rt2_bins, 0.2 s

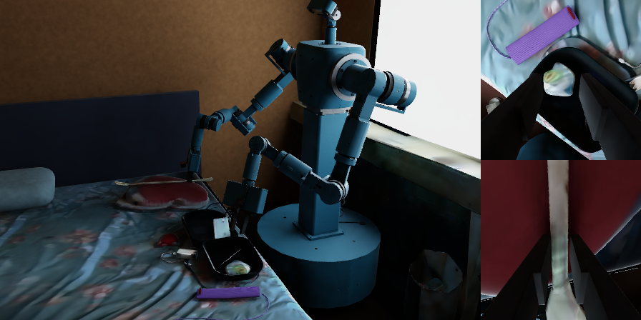R 515 -333 109, 19 -10 -98, -19 -98 6, 16. L 513 338 183, 33 24 -91, 61 -80 1, 33. Camera 988 1678 951, -32 -88 -34, -94 34 0

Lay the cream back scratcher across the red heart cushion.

0 128 128 128 129 128 126 251 128 128 128 128 128 128 133
